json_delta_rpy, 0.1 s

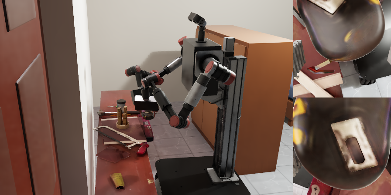R 338 26 141, -16 43 -89, 93 36 0, 66. L 335 92 158, -12 -50 -86, -97 24 0, 69. Camera 514 1775 889, -9 -93 -34, -99 10 0

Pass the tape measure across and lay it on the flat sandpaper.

{"right": {"grip": 0.80}, "left": {"position": {"x": 0.0, "y": -0.3, "z": -1.5}, "grip": 1.00}}
